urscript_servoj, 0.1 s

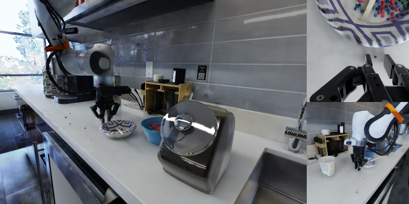R joints -10 8 19 -135 -6 143 -58, 502 75 18, 0 0 -100, -94 34 0, 27. Camera -6 -442 280, 86 46 -22, 48 -88 3
servoj([-0.1827, 0.1440, 0.3269, -2.3558, -0.1040, 2.4952, -1.0088])
rq_move(179)

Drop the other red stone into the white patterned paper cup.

servoj([-0.1810, 0.1701, 0.3231, -2.3494, -0.1181, 2.5115, -0.9961])
rq_move(178)
